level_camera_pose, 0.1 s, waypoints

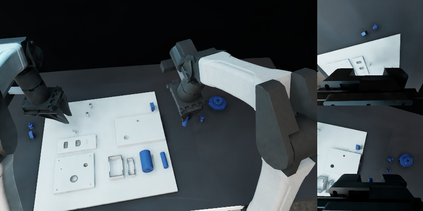R 83 618 479, -13 94 32, 93 0 37, 13. L -269 613 479, 10 100 -1, 7 0 100, 27. Camera 707, 0 76 65, 100 0 0
R521654370487594532593500537013 L433653370510600499507500600027

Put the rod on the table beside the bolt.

R532655370488593535595500531000 L433653370510599499508500600026
